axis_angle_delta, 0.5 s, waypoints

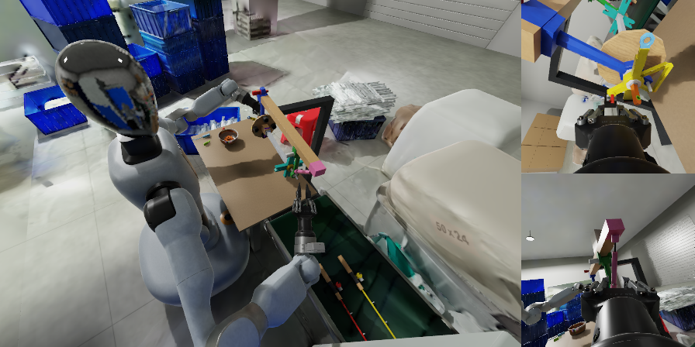R 452 -245 668, 47 80 37, 88 -40 -26, 28. L 631 270 620, 52 -78 -36, -50 7 -86, 28. Camera 75 -585 1304, 32 57 -76, 87 -49 0

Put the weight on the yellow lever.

right position: 0.0 0.0 0.0; rotation: -0.03 0.94 -0.34 0.4; gripper: 2.8
left position: -0.3 0.0 -0.6; rotation: -0.62 0.75 0.21 0.3; gripper: 0.0
